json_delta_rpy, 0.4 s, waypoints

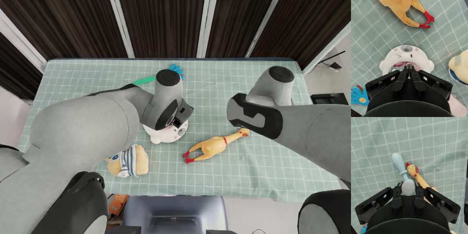R 534 -280 101, 0 0 -100, -99 17 0, 34. L 523 33 80, -1 0 -100, -81 59 1, 1. Camera 196 -1 867, 41 1 -91, 4 -100 0

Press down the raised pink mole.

{"right": {"position": {"x": 0.4, "y": -0.6, "z": -0.3}, "rotation": {"roll": -0.1, "pitch": -0.3, "yaw": 0.1}, "grip": 0.00}, "left": {"position": {"x": 1.7, "y": -0.7, "z": -10.9}, "rotation": {"roll": 0.0, "pitch": -0.2, "yaw": 0.0}, "grip": 0.00}}
